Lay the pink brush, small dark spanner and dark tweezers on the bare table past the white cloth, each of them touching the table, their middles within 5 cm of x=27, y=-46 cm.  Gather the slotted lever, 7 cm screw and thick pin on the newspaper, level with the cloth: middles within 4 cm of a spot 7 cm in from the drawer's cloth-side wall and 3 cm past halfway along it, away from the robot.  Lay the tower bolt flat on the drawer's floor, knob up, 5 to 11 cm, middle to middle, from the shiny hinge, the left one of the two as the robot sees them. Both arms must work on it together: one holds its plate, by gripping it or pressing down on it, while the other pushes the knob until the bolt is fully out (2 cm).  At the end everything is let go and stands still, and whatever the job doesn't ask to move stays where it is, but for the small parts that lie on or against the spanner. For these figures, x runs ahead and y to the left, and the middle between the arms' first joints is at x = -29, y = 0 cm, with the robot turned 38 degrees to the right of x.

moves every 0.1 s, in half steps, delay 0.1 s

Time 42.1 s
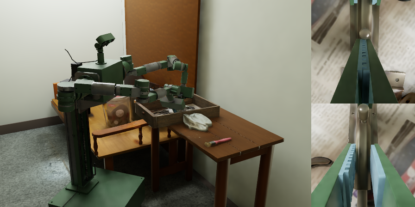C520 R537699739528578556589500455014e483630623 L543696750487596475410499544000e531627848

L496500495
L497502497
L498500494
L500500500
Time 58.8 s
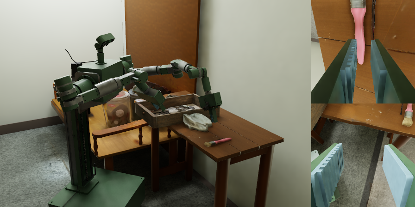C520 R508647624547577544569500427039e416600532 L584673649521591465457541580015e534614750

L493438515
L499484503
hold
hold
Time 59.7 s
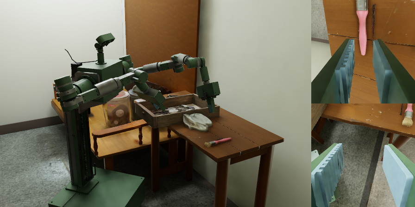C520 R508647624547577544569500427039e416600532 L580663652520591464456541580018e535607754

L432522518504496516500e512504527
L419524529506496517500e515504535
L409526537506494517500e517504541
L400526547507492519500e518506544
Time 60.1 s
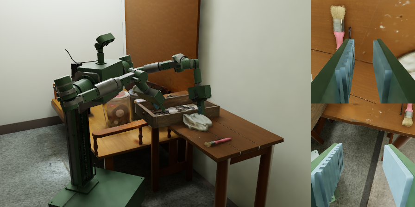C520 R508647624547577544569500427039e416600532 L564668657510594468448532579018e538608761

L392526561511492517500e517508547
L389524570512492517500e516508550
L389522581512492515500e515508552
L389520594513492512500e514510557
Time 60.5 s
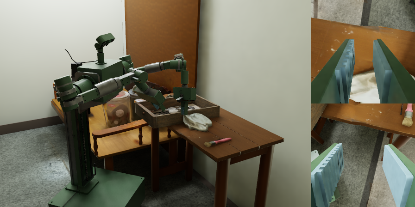C520 R508647624547577544569500427039e416600532 L543673668500597475440520578018e541609769

L395518602514492510500e514510555
L401518608515492507500e512510555
L409518612514492503500e509510554
L418518613513490502500e507510555
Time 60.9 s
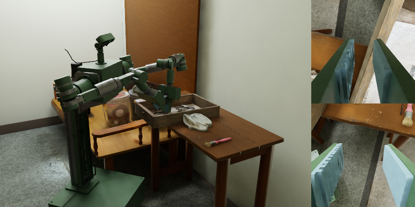C520 R508647624547577544569500427039e416600532 L519677690493599485434507575018e544611781

L429516613513490500500e506510551
L440516609511492496500e505510549
L450518601509494495500e503510544
L459516592507494495500e502508540
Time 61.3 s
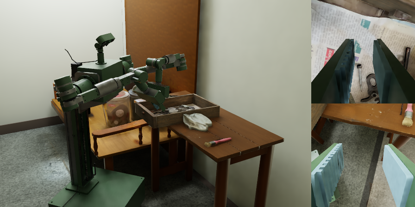C520 R508647624547577544569500427039e416600532 L503681715495600495428500569018e545613792

L469512579507494495500e500506534
L476510564504494494500e501506525
L485508546502496495500e500504517
L493506526e500502511
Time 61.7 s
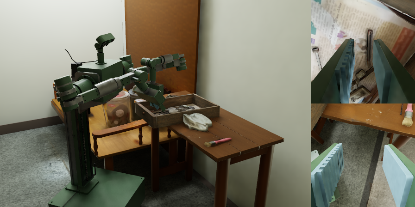C520 R508647624547577544569500427039e416600532 L495684733499600499425500566018e546615799

L497502510e501500502
hold
hold
hold
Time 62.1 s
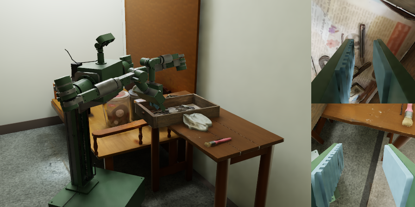C520 R508647624547577544569500427039e416600532 L494684736500600500424500566018e546616801

hold
L502524499e502514495
L502568499e504542494
L498574501e504548494
L496534501e502526495
L498506501
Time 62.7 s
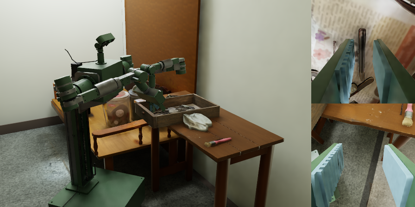C520 R508647624547577544569500427039e416600532 L494696736500600500424500565018e546622801

hold
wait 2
L504508501
L509516501502502499500
L506520500
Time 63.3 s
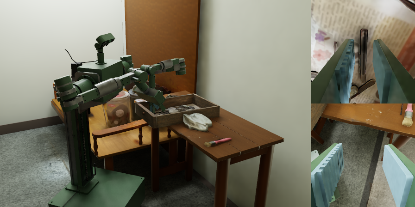C520 R508647624547577544569500427039e416600532 L495697736500600500424500565018e546624801

L502520499
L500514500
L500508500e501522502
L500504500498502501482e499518503
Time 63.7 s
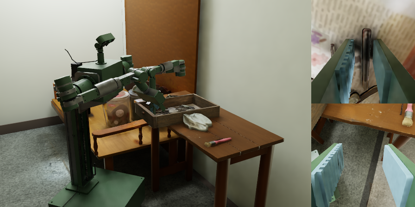C520 R508647624547577544569500427039e416600532 L495700736500600501425500566018e546626801

L498502501498502501482
L500500500500500500494
L500500500500500500494
L500500500500500500494
L500452500
L500404500
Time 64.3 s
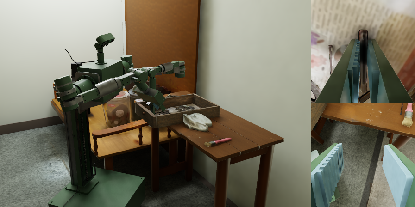C520 R508647624547577544569500427039e416600532 L495699737499600500425499566007e546627802

L501438497
L502486499
hold
hold
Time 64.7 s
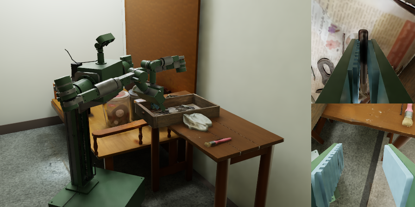C520 R508647624547577544569500427039e416600532 L496688736500600499425501566007e546619802

L510500492501498502494e500500500
L537502474501492502494e499504504
L576504457499486503494e500508513
L611508453499482503494e499510522
L635516461498478501494e498512524
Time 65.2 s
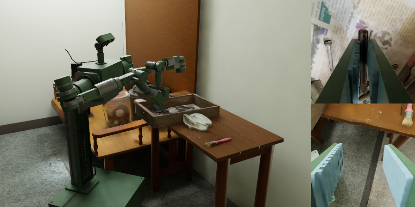C520 R508647624547577544569500427039e416600532 L507689729498600500421499561007e546620804

L647522478499476498494e498512524
L641524495501478497494e499510520
L615520507502484499494e499508515
L570514511502490499494e499506509
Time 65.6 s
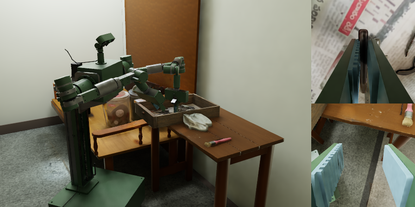C520 R508647624547577544569500427039e416600532 L537694726499600500412500548007e546622808

L525506506e499504503
L504500501
hold
hold
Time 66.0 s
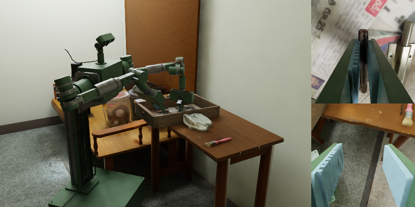C520 R508647624547577544569500427039e416600532 L544695727500600500411500545007e545623809

hold
L500512500
L500524500
L500526500
L498520501
L498514501
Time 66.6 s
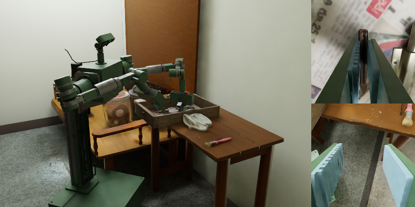C520 R508647624547577544569500427039e416600532 L544699726500600500411500545007e546625809

L500506500500500500514
L502502499500500500507
hold
hold
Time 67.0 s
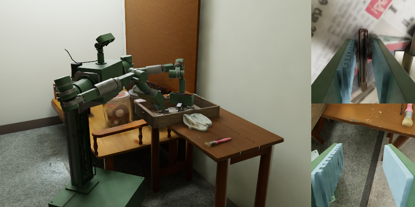C520 R508647624547577544569500427039e416600532 L544700726500600500411500545017e546626809

hold
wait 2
L500480500
L498460501
L500434500500500500530
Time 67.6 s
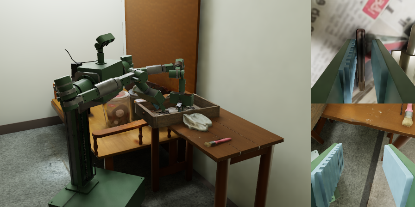C520 R508647624547577544569500427039e416600532 L543700727499600500411499545015e546626809

L502412499500500500530
L502446499500500500514
L500488500
hold
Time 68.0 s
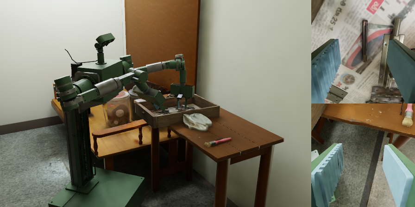C520 R508647624547577544569500427039e416600532 L544685727500600500410500544045e545618810

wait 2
L489504504500504500500e499502503
L461518514501512497500e498508511
L428532531501520497500e497514522
L407538542500526500500e496520529
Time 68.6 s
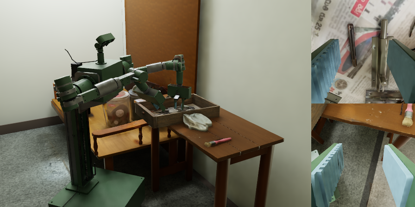C520 R508647624547577544569500427039e416600532 L540687728500600501413500549045e545618810

L404538546501528502500e496520529
L417530541501524502500e496516525
L447518530498514501500e496510518
L481508511e497504510
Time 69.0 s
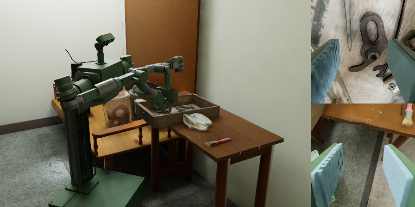C520 R508647624547577544569500427039e416600532 L520695737500600501424499565045e544622816

hold
hold
hold
hold
L494502489500494500486
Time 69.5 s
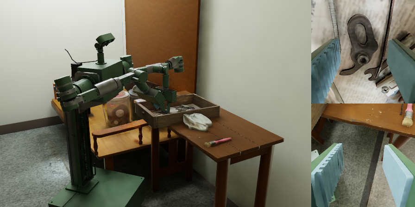C520 R508647624547577544569500427039e416600532 L517696739500600500426500567045e544622817

L489504481500490500486
L485506478500490500500
L486506480500490500500
L492510490
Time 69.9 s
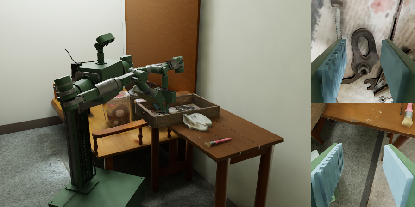C520 R508647624547577544569500427039e416600532 L515697735500600500420500561033e545623813

L499514498
L500514500
L498512501
L500510500
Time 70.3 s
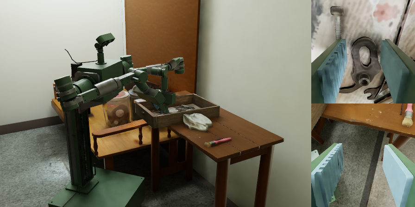C520 R508647624547577544569500427039e416600532 L515699734500600500420500560032e545624811

L499510498
L499506498500500500469
L498504501500500500469
L495500504503500501486
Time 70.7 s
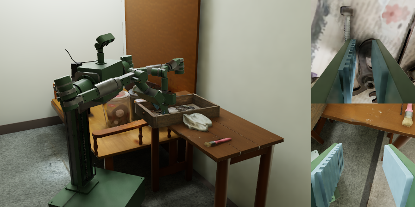C520 R508647624547577544569500427039e416600532 L516700733501600499419502559008e545625811

L493500505
L498496501
hold
L500464500
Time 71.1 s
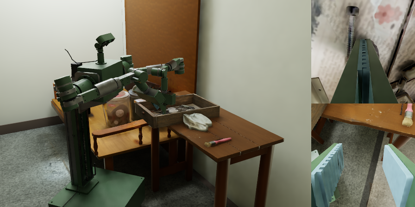C520 R508647624547577544569500427039e416600532 L515700734500600500419500559000e545624811

L500430500
L502420499
L502420499
L502454499
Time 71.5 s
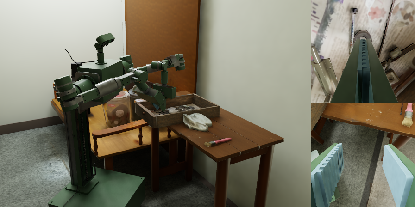C520 R508647624547577544569500427039e416600532 L515686734499600501419499559000e545617811

L500490500
hold
hold
L498510494500504500514
L496520489500506500511
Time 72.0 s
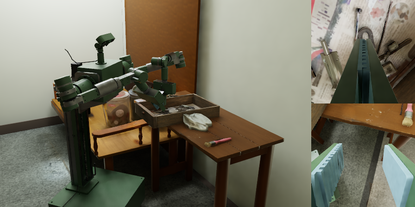C520 R508647624547577544569500427039e416600532 L515682734500600500419500559000e544613811

L493524488500506500500
L493524488500508500500
L493524488500508500500
L494522489
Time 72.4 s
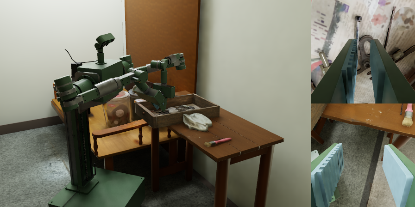C520 R508647624547577544569500427039e416600532 L514687731500600500422500563012e545616808

L494522489500506500510
L493524488500508500510
L493524488501506502500
L494524489501506502500
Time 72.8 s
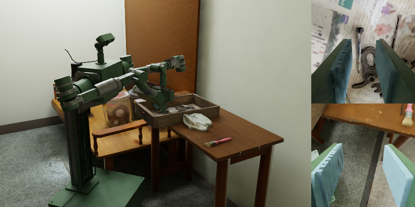C520 R508647624547577544569500427039e416600532 L513692729500600500426500567022e546619804

L493524488498506501500
L493522488498506501500
L498522494
L500522500
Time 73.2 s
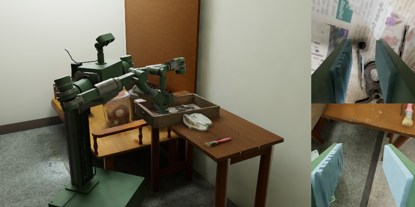C520 R508647624547577544569500427039e416600532 L512697726500600500428500570022e546622802

L500516500
L500510500
L498506501500500500478
L500502500500500500478
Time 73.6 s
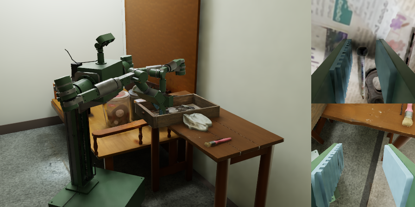C520 R508647624547577544569500427039e416600532 L512700726499600500429500570016e546624802

L500500500500500500492
L500500500500500500492
L500500500500500500492
L500468500
L500434500
L502424499
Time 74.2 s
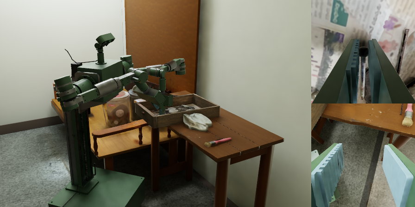C520 R508647624547577544569500427039e416600532 L511696727498600500428499570009e546622802

L502426499
L500458500
L500490500
hold
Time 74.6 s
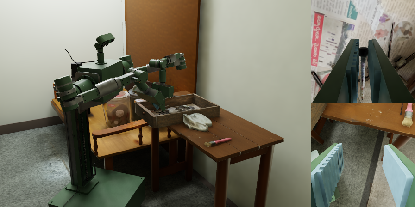C520 R508647624547577544569500427039e416600532 L512684726500600499428500570009e545614802

hold
L518504491500494500492e501502497
L564516472500482500492e502514499
L617532464499468503492e503528503
L644546475500462500492e503536509
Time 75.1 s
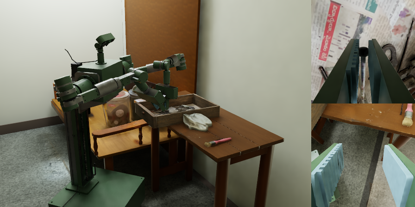C520 R508647624547577544569500427039e416600532 L521687722499600499422500563009e545616802

L638550494502464499492e502534506
L593536504502476499492e501522504
L536514504502492499492e500508500
L504502501
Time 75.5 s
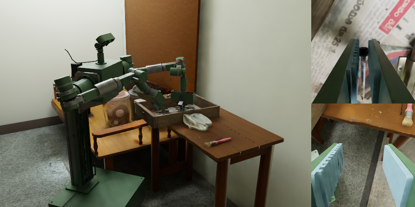C520 R508647624547577544569500427039e416600532 L545695721500600500410500544009e546621803

hold
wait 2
L502512499
L503524497
L501526497
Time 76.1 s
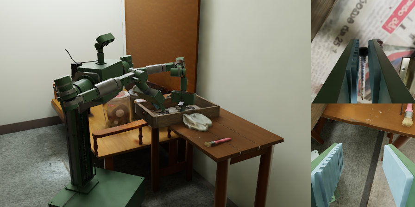C520 R508647624547577544569500427039e416600532 L546696721500600500410500544009e546622803

L502518499
L500514500
L500508500500500500514
L500502500500500500506
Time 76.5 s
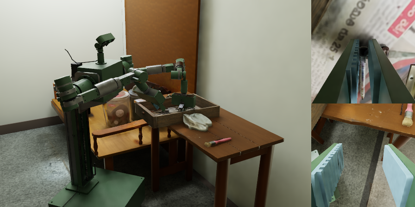C520 R508647624547577544569500427039e416600532 L546700721500600500410500544009e546624803

hold
hold
hold
hold
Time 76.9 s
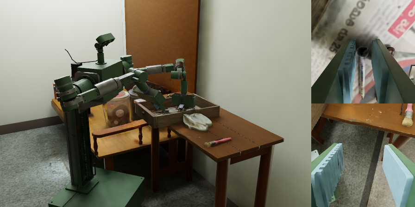C520 R508647624547577544569500427039e416600532 L546700721500600500410499544015e546624803

hold
L500480500
L500460500
L500434500500500500517
L500412500500500500517
L502446499
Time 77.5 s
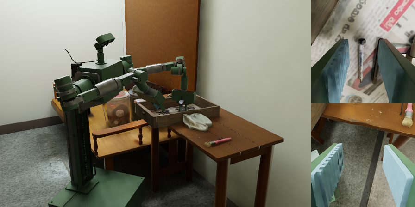C520 R508647624547577544569500427039e416600532 L546691721499600501410499544030e546620803

L502488499
hold
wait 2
L486506503e499502504
L450518514500502500500e500510513
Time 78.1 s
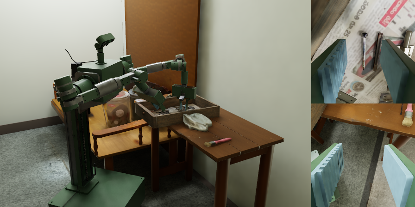C520 R508647624547577544569500427039e416600532 L546686721500600500410500545032e545617804

L413532530502504499500e499518522
L390538542502506499500e499522526
L386536550500506500500e498522529
L403530548498506501500e497518527
